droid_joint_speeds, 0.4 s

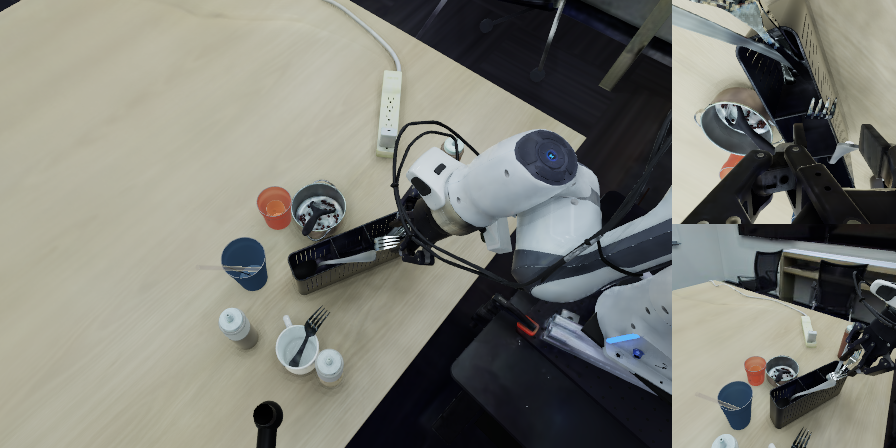R joints 5 -6 27 -161 -4 179 -14, 402 248 182, 35 16 -92, -73 67 -16, 44. Camera 237 549 894, 33 -30 -90, -69 -73 -1

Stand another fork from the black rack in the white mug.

[-0.74, 0.36, 0.37, 0.26, -1.69, 0.04, 1.38, 0.50]
